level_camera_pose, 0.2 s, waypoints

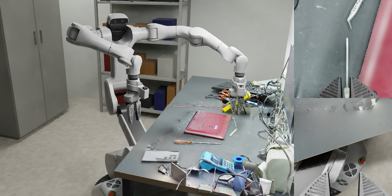R -72 714 1604, 0 100 0, -62 0 -78, 52. L 554 754 1791, 1 100 0, -100 1 10, 14. Base. Camera 810, 0 34 94, 100 0 0
R482679651500600500438500422052 L639688698501600500400501510014 B500500500

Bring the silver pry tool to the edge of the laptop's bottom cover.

R482678651500600499438500422052 L639691698501600500400501510016
